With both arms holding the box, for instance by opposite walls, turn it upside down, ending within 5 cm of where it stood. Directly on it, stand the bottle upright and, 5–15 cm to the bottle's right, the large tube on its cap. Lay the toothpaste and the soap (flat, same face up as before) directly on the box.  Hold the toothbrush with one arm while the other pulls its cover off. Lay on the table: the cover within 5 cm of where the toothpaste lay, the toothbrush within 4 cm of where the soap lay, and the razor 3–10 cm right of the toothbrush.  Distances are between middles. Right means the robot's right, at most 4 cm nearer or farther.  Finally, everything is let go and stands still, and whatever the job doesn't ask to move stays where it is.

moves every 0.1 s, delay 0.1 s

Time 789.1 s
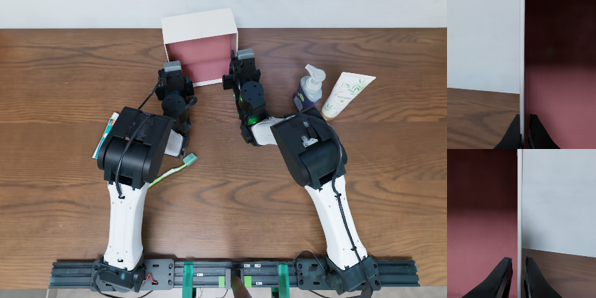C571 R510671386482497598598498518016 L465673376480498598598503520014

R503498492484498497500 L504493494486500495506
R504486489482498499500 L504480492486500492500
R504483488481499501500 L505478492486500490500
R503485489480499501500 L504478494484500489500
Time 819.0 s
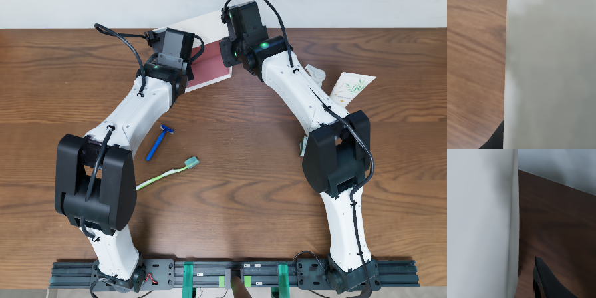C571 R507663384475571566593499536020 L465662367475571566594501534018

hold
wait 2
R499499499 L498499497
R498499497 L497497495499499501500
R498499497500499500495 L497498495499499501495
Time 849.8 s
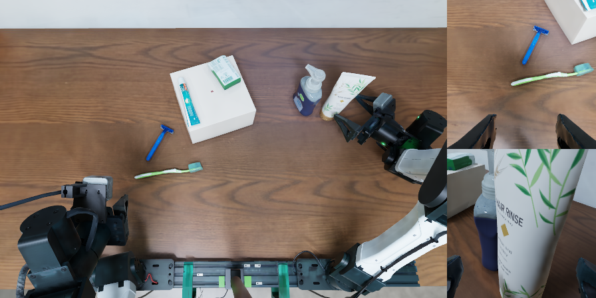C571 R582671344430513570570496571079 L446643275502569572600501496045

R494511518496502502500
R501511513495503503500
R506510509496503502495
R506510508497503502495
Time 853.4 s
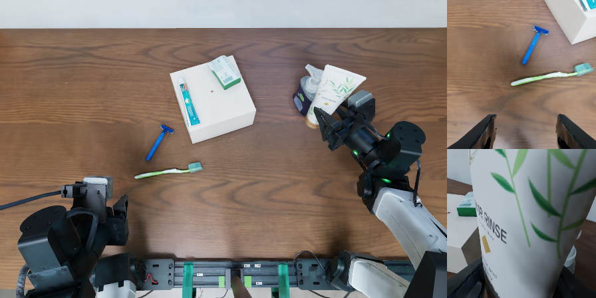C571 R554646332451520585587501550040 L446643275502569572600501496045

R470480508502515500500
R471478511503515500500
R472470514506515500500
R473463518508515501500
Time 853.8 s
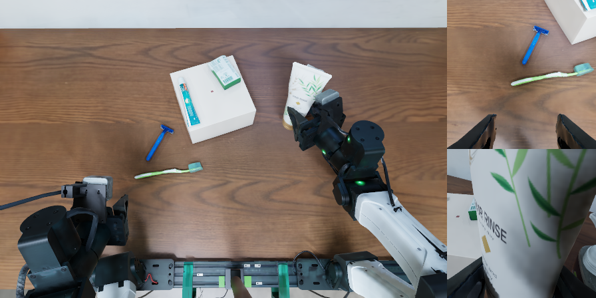C571 R542648332456525586589501545040 L446643275502569572600501496045

R486466517507513501500
R486473518506513502500
R480476519505513502500
R468474520506512502500
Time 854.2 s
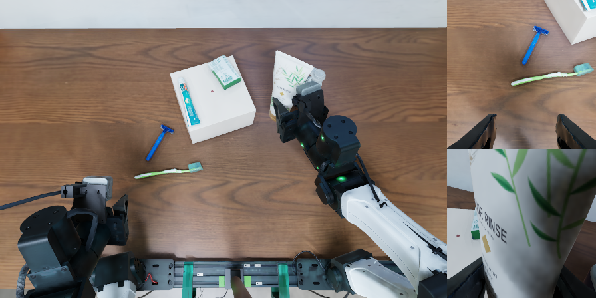C571 R533644336464524590593499537040 L446643275502569572600501496045

R480471515507510503500
R483471517508511503500
R479472520508511504500
R467472523508510504500
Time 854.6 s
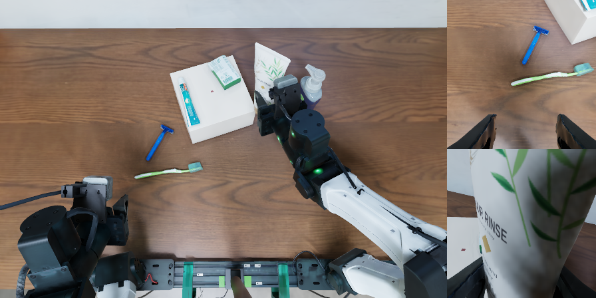C571 R521643341470523593595497531040 L446643275502569572600501496045

R478473516507508504500
R485484514507508504500
R488492514508509504500
R485500513506507504500
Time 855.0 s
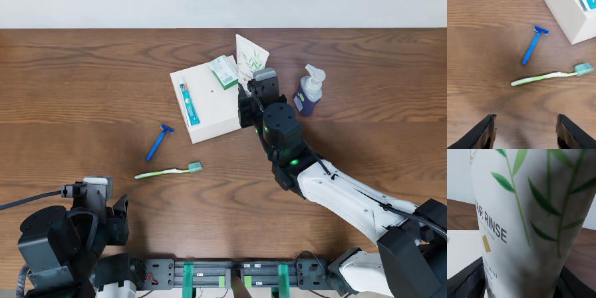C571 R514645345475520595596497526040 L446643275502569572600501496045

R490497508505505503500
R497492506505504504500
R499488506507504505500
R499492505506503504500
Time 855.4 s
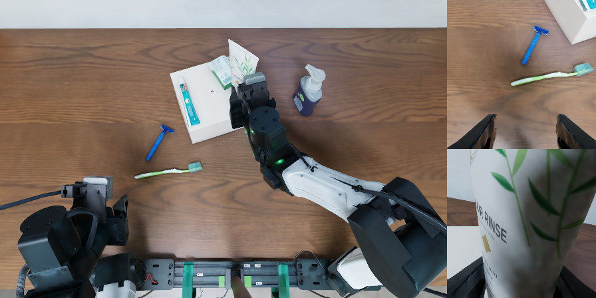C571 R513649347477519596597497524040 L446643275502569572600501496045

R499498503504502503500
R500499501503502502500
R500498500503502502500
R501500499502502502500
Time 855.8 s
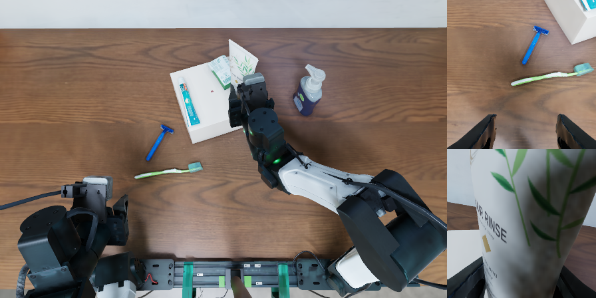C571 R512651348477518596597498523040 L446643275502569572600501496045

R501502498502501502500
R501503498
R501503497
R501502497
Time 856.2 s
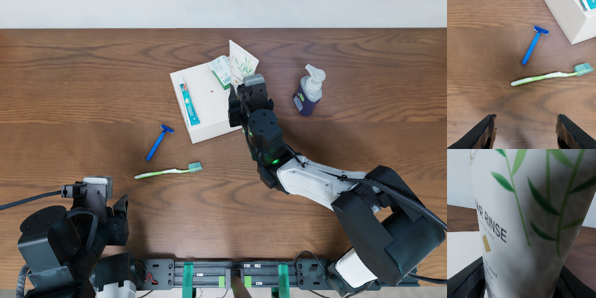C571 R512651348477516596597499523040 L446643275502569572600501496045

R501502497
R501502497
R502502497
R501502497
R501502497
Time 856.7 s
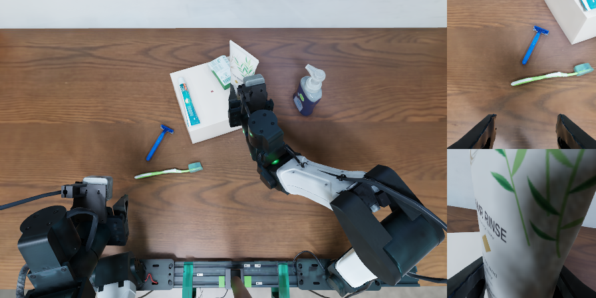C571 R512651348478515596597499523040 L446643275502569572600501496045

R501502498
R501502498
R501502499
hold
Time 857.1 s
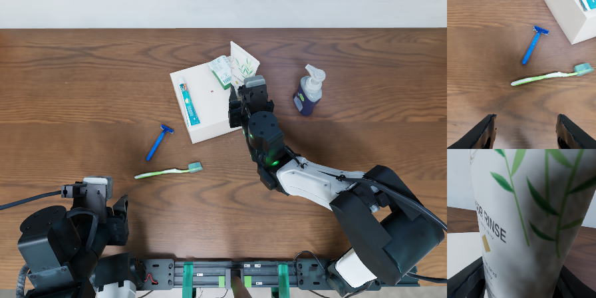C571 R512651348478515596597500522040 L446643275502569572600501496045

hold
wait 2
R500501499500500499533
R500501499500500499533
R500500500500500499518
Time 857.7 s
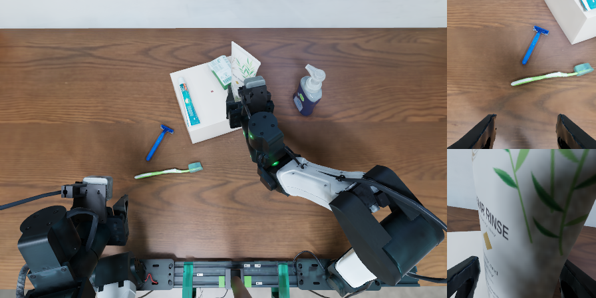C571 R513652347478515596597499522072 L446643275502569572600501496045

hold
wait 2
R503488490502500501500
R506477479504500503500
R508474466504500503500
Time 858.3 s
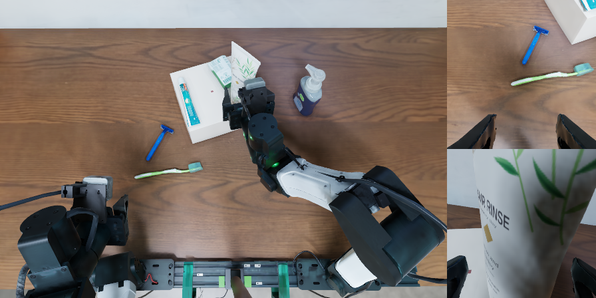C571 R513651343478515596597499523072 L446643275502569572600501496045

R510474461504501503500
R518487463501503502500
R526499467498505500500
R536504484497508500500
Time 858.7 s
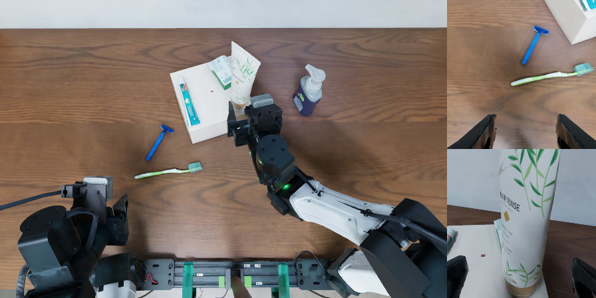C571 R518648332478515597598498522072 L446643275502569572600501496045

R540504497496510501500
R543506505496511502500
R536503506497510503500
R536503506497510503500
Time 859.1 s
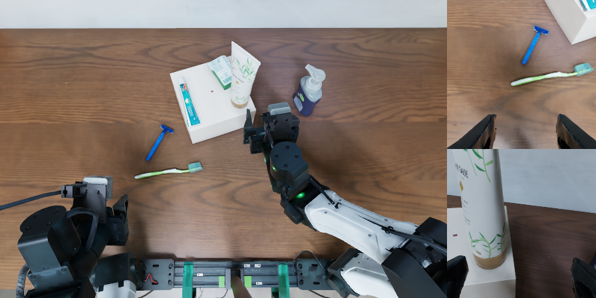C571 R529652331488520597599497513072 L446643275502569572600501496045

R539504507496510503500
R545505507496511503500
R533502505498508503500
R531503505498507504500
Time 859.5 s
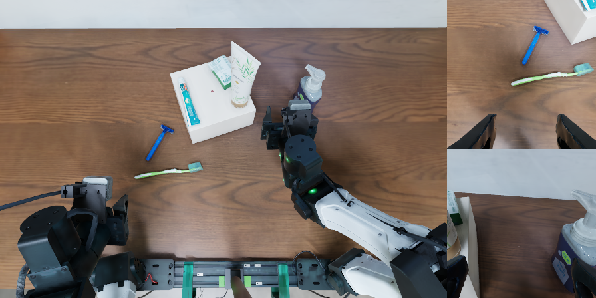C571 R542654333501525597600496501072 L446643275502569572600501496045

R535505506496508504500
R540506506496508504500
R530501504498506504500
R520501509499503504500
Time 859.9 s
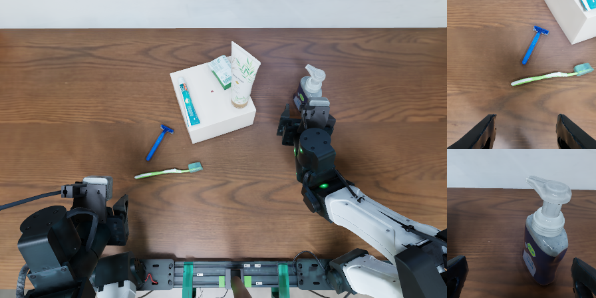C571 R554657335511530595599495490072 L446643275502569572600501496045

R514502512499501504500
R511503515500501504500
R507501517500500503500
R504496517502500503500
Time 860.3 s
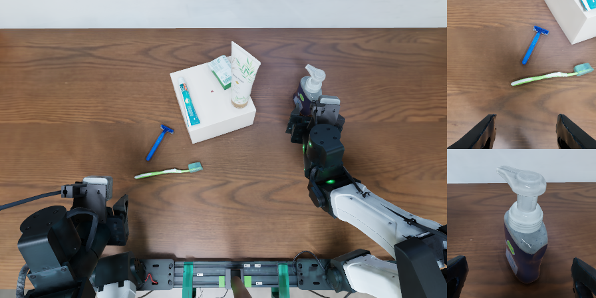C571 R559661337514533593599495487072 L446643275502569572600501496045

R503492517503500504500
R503492517503500503500
R503492516502500503500
R503492516503500503500
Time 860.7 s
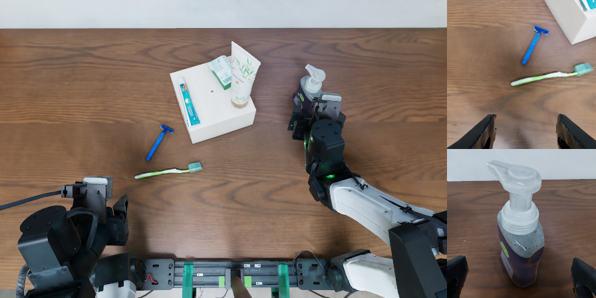C571 R561662340515533593599496486072 L446643275502569572600501496045

R503492516503500503500
R502493513502499503500
R500490511503499503500
R499489510503499503500
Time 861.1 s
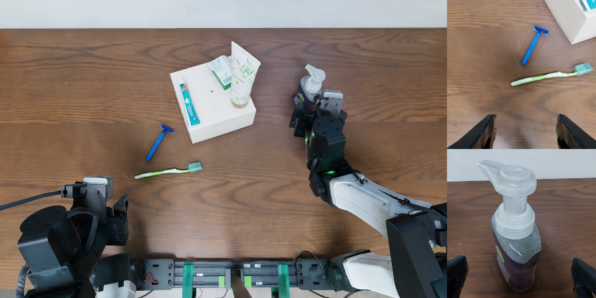C571 R562663341515534593599496485072 L446643275502569572600501496045

R499489509503499503500
R499490509503499503500
R499490509503499502500
R499492507502499502500
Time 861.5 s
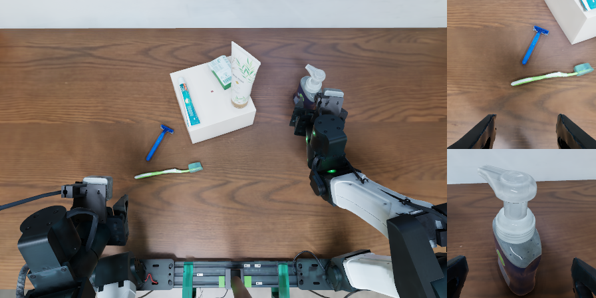C571 R562661343514532594599497486072 L446643275502569572600501496045

R499496504
R500499502
hold
hold
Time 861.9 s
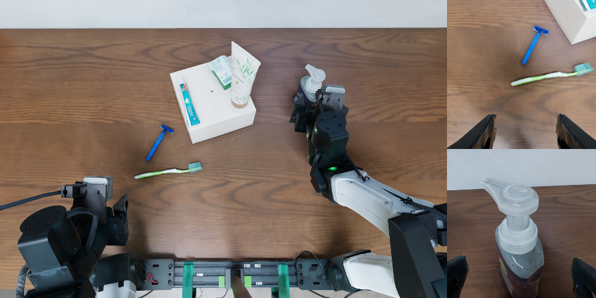C571 R562660344513532594599498487072 L446643275502569572600501496045

hold
hold
R501503510
R502506520
R503508527
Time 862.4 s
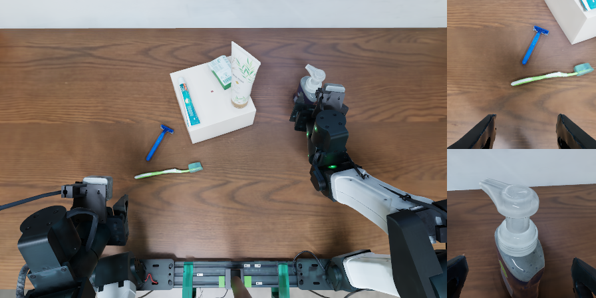C571 R562662348514532594599499486072 L446643275502569572600501496045

R503509528
R502508528
R502508527
R501505517
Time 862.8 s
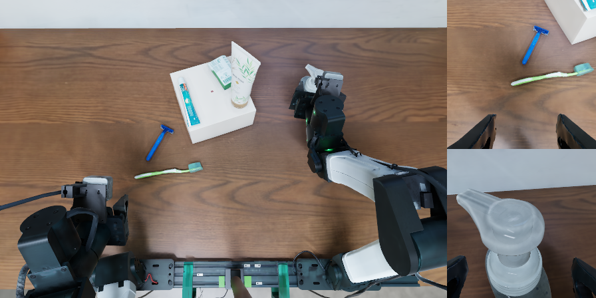C571 R563664357514532594599500485072 L446643275502569572600501496045

R500502507
R499500501501498498494
R499499500501498498494
R499501500500499498488
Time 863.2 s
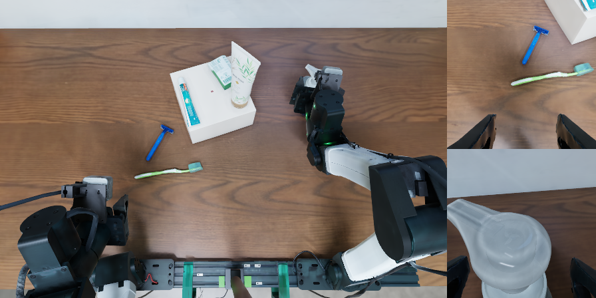C571 R564664359513531594599501486065 L446643275502569572600501496045

R500503499499499498488
R500503499499499498488
R500502499499499498488
R500502499499500499488
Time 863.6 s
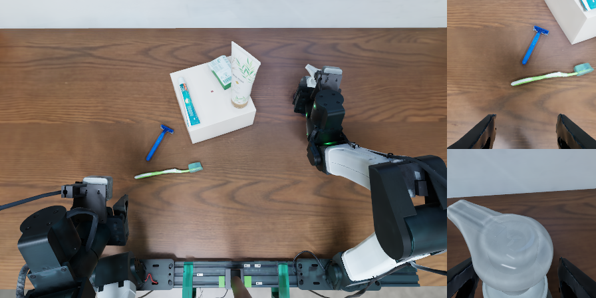C571 R563665359513531594599500487048 L446643275502569572600501496045

R500502499499500500488
R501501499500500500488
R501501499500500500488
R501501499500501500494
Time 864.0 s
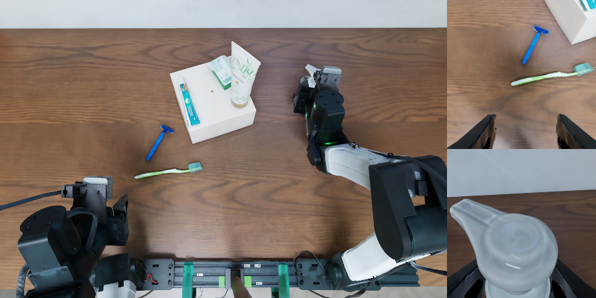C571 R563665359512532594599500487043 L446643275502569572600501496045

R501502499499501500494
R501481498502500500494
R501461498504500501504
R498446494505500501500
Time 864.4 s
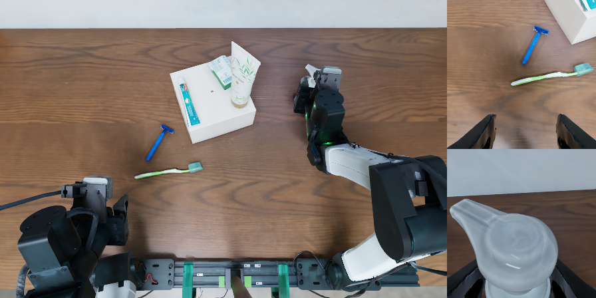C571 R563664357512536593599498488043 L446643275502569572600501496045

R495433493508500501500
R485424484511501502500
R486429490513501502500
R479430482514501503500
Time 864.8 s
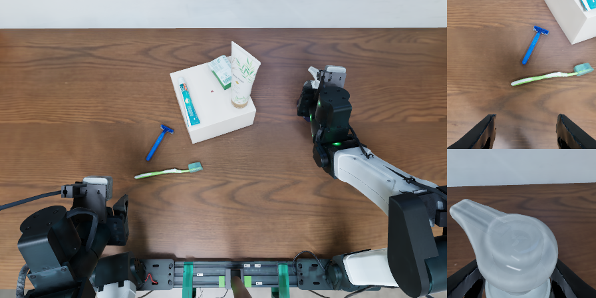C571 R560654352511537592599496489043 L446643275502569572600501496045

R479441476511502503500
R477444470510503503500
R480447471510504504500
R482453471509505504500
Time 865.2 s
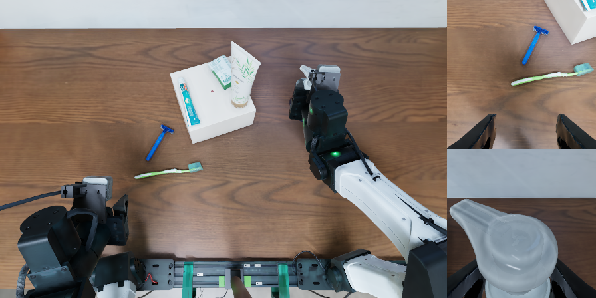C571 R551645343510535593600495492043 L446643275502569572600501496045

R481456471508505504500
R481454472508504504500
R480450474509504505500
R478444477510504506500
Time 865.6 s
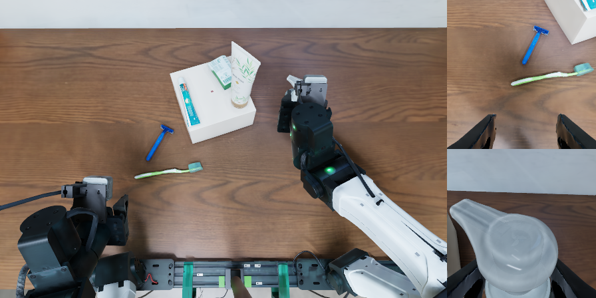C571 R544643334509538592599491494043 L446643275502569572600501496045

R476439479512504507500
R475438479512504508500
R476439478511505509500
R477441478510505509500
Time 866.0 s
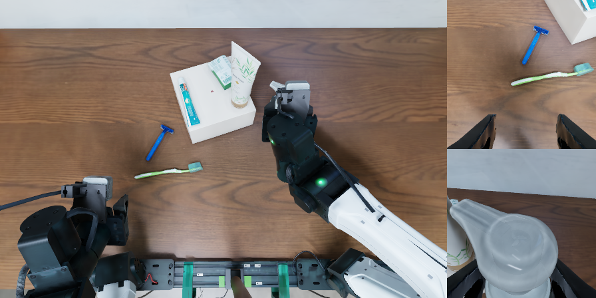C571 R531634327506538592599490498043 L446643275502569572600501496045

R476441480510504510500
R475444482509504510500
R473448483508503509500
R469455487506503509500
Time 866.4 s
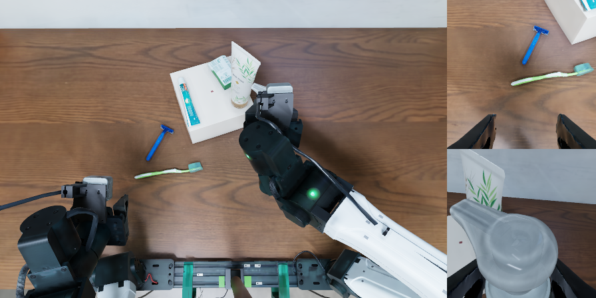C571 R520624320502537593600492501043 L446643275502569572600501496045

R467459490505503508500
R466460493505503508500
R466463501506503509500
R467466509506504509500
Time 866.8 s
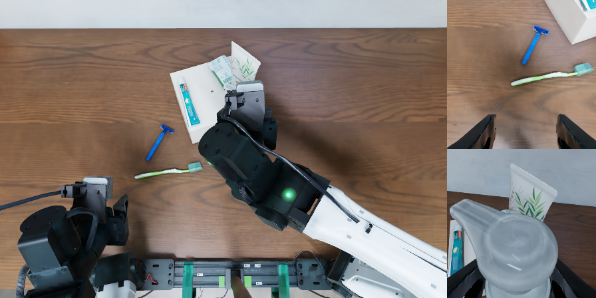C571 R508619319499538592600493504043 L446643275502569572600501496045

R469471513505504507500
R474477521505504506500
R480481528506505506500
R483484532506505506500
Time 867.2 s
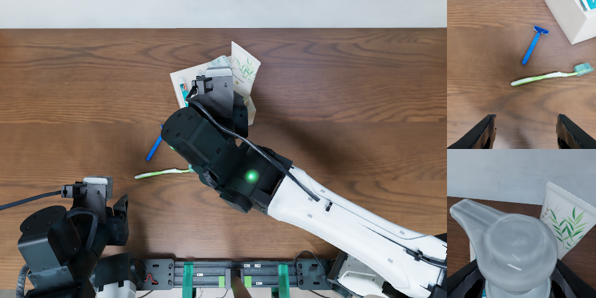C571 R496619326499538592600494504043 L446643275502569572600501496045

R490487537506506505500
R495488539506505505500
R497489540506505504500
R497493538506505504500
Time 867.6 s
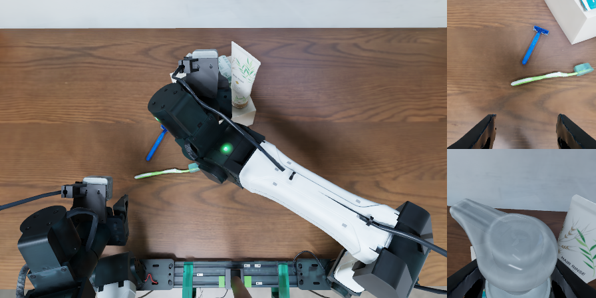C571 R493624341503537593600496498043 L446643275502569572600501496045

R496497536506504503500
R497498532505503503500
R498504522505503503500
R499505512505502504500
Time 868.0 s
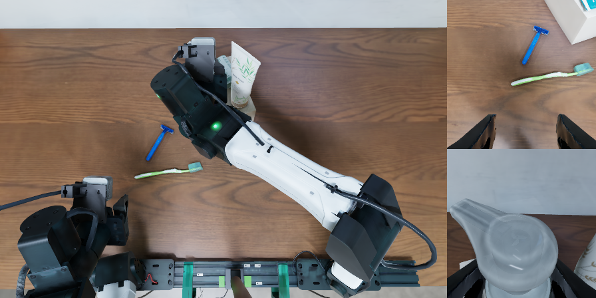C571 R492632350506536593600495495043 L446643275502569572600501496045

R499507505505501504500
R502506500503501501500
R503510499
R504509499
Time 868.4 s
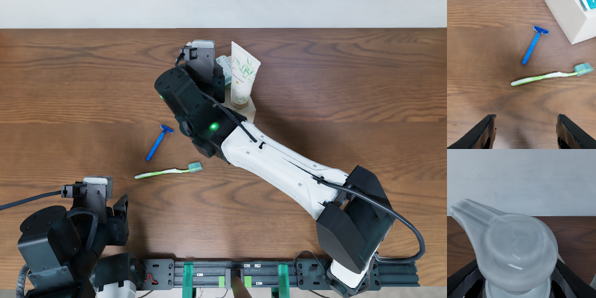C571 R491636352505534594600498496043 L446643275502569572600501496045

R504507499502502501500
R504506499
R503503500502502501500
R503502500502502502500
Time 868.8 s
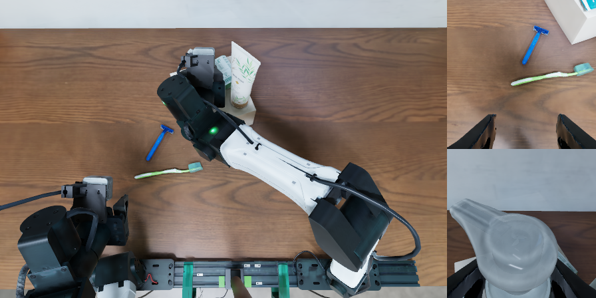C571 R491641351505534594600497496043 L446643275502569572600501496045

R503501499503502502500
R503501499503502502500
R504502499
R504502499
